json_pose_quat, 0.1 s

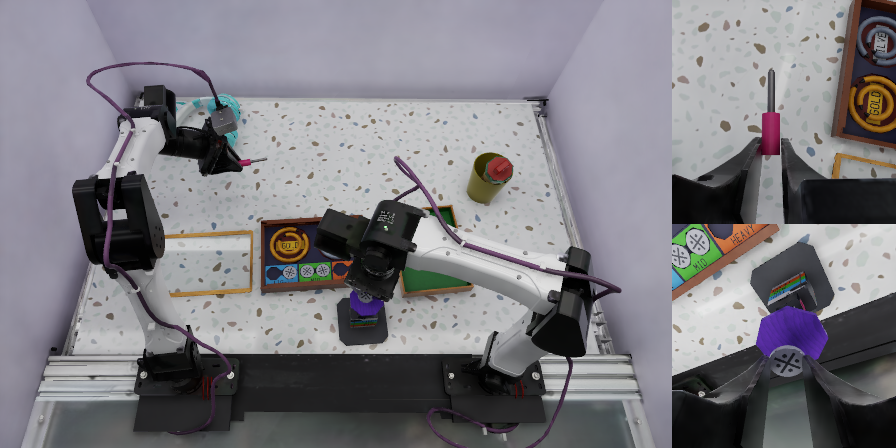R 124 -47 178, 25 -7 -96, -42 -91 -5, 29. L 429 227 145, 23 -83 -51, -96 -27 2, 14. Camera -170 24 964, 48 -1 -88, 0 -100 1
{"right": {"position": [0.124, -0.047, 0.178], "rotation": [0.006, 0.968, -0.215, 0.133], "gripper": 0.029}, "left": {"position": [0.429, 0.227, 0.145], "rotation": [0.304, 0.697, -0.519, 0.389], "gripper": 0.014}}

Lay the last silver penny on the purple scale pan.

{"right": {"position": [0.124, -0.048, 0.157], "rotation": [0.025, 0.966, -0.212, 0.146], "gripper": 0.000}, "left": {"rotation": [0.304, 0.696, -0.520, 0.390], "gripper": 0.000}}
